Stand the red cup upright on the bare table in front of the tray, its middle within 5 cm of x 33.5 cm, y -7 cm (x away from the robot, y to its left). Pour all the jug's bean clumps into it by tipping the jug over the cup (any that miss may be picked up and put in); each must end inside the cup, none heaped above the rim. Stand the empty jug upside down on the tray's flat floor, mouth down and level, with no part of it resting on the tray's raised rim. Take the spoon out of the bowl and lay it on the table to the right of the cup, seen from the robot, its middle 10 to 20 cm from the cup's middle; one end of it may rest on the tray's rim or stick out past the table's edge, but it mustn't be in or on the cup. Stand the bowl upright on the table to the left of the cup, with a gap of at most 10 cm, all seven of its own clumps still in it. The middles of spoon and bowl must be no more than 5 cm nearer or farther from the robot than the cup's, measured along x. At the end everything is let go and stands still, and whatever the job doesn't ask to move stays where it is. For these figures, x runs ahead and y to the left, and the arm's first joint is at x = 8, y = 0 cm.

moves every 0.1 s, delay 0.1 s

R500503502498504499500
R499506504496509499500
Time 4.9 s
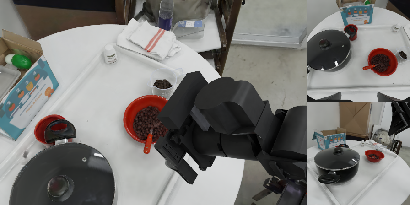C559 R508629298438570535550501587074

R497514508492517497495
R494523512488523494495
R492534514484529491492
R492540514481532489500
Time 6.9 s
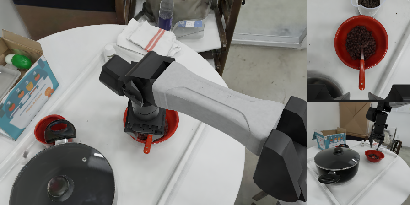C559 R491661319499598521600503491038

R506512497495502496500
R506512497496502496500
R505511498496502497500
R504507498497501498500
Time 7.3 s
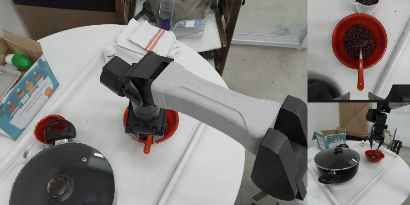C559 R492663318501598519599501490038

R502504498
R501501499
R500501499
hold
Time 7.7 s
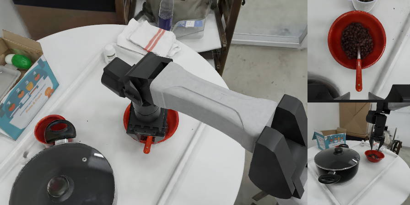C559 R493664318502599517599500489038

R497506502501500501500
R495511504502499502500
R494524506
R494535507
R497538507
R498536507501499501500
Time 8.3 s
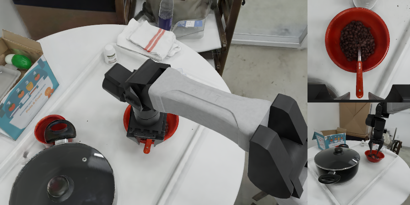C559 R493671318502599517599500489038

R499525506501499501500
R498515506501499501500
R498507505
R498504503
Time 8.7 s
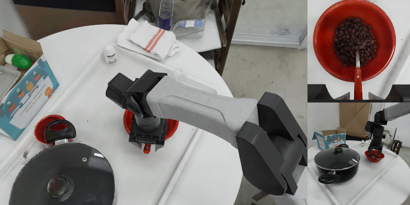C559 R493678319503599516599499488038

R499504502
R500504502
R500503501
R500503501
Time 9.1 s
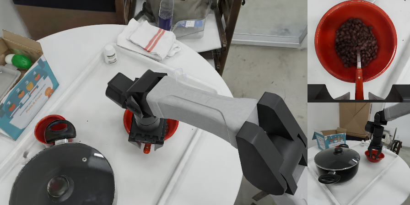C559 R493679319503599516599499488038

R500503501501499500463
R500502501501499500463
R500501501501500500476
R501501500500500500487
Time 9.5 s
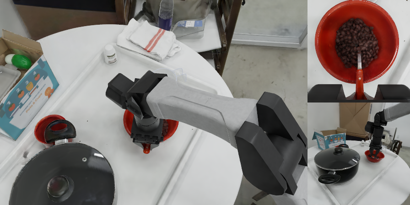C559 R493679319502599517599500489014

R501501500500500500487
R501501500500500500487
R502498497
R502495495500501499490
R503488490
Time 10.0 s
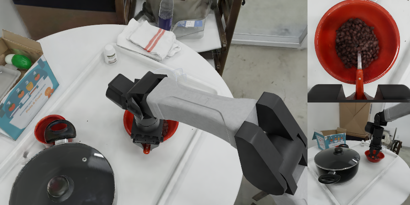C559 R493680319502599517599500489014

R503480485499501498490
R504470481501502497490
R504460478503502497490
R499445479511502498490
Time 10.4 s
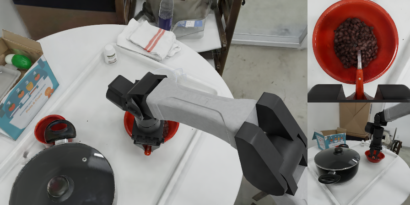C559 R494679317504599516599498488014

R494433483519501501490
R502438494525501504490
R512449504527501506490
R537474514525502504490
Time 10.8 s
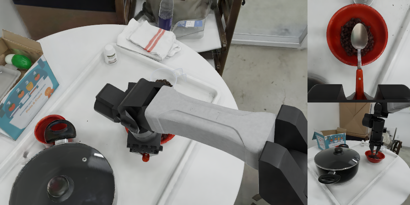C559 R494667310505596529600498491014

R552495522524502503490
R560506527523502502490
R559506531523501503490
R553501534524500506490
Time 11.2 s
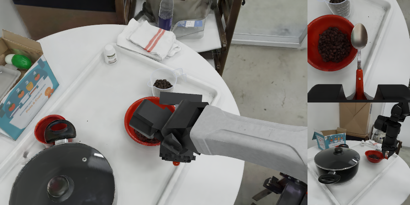C559 R515671311509590543599495489014

R549498535525499507490
R545501535524498507490
R542505536523498506490
R531513537518498505490
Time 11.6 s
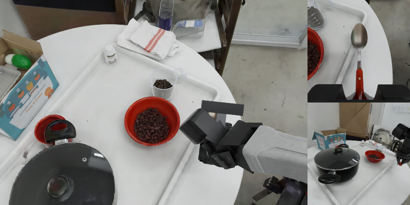C559 R538679316510583555599497487014

R523519538514499505490
R509518533511499505490
R501518524508499504490
R494513514506498503490
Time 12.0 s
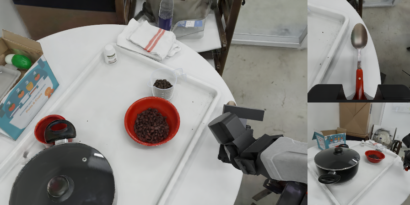C559 R550689322512579561599497484014

R492508510504498503490
R492503509504499503490
R493500507503499503490
R494498506503500503490
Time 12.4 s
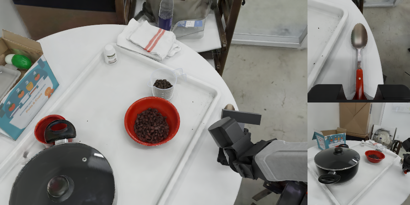C559 R551694322511578561599497486014

R495496506502500502490
R495495506
R495495506
R495495506
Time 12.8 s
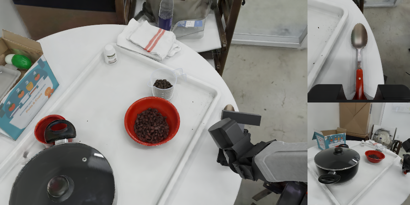C559 R551695322511578562599497486014

R495495506
R495495506
R495495506
R495495506
R496495505
R497497503
hold
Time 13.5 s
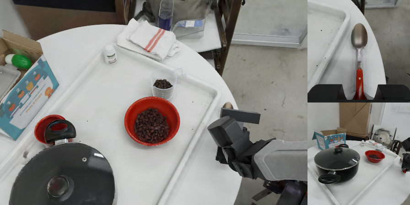C559 R549694324510577563599498486014

hold
hold
R500499500500500500520
R500499500500500500520
R500499500500500500519
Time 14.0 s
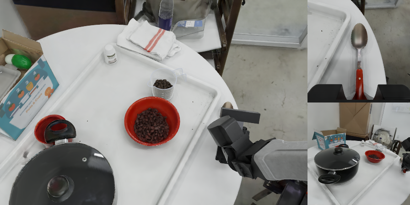C559 R549694324510577563599499486024

hold
hold
hold
hold
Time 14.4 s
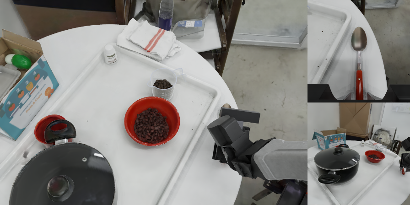C559 R549694324510577563599499486033

hold
R500497492495498501500
R499494485490496503500
R491479485486493508500
R482465487484491513500
R463463502482489518500
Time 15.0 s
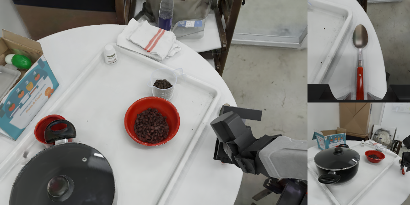C559 R548690322504582558599503488033

R448468513481488521500
R441481518479488520500
R441492516478488518500
R452500510479489514500
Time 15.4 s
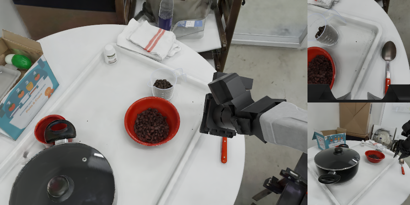C559 R531675333480585549597525496033

R461501508482491512500
R475503505487494507500
R484505504491497504500
R493508498493498501500
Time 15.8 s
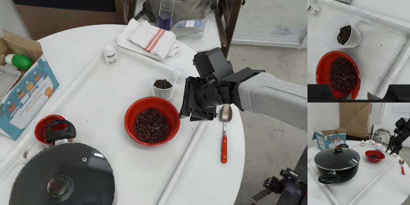C559 R518672340466587537593537501033

R498510494494499500500
R501511493494499499500
R502511494495500499500
R502511495496500498500
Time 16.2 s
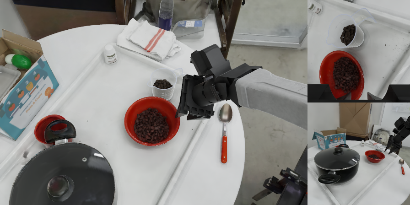C559 R516672340464587534592538501033

R502510497496500498500
R502509497497500499500
R501506498
hold
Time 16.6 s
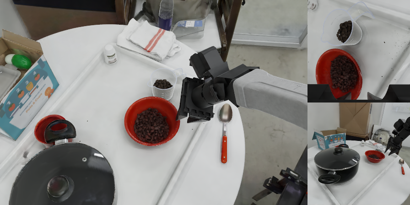C559 R517674339465588531593537500033

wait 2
R498505503
R495509507502500501500
R492519510
R489527513
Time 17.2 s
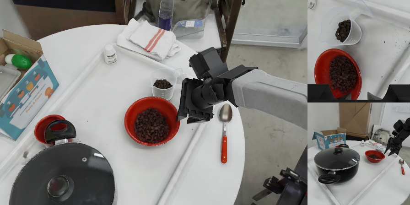C559 R516676339465589531593537500033

R489527511
R489524509501500501500
R490515507
R492509505502500501500
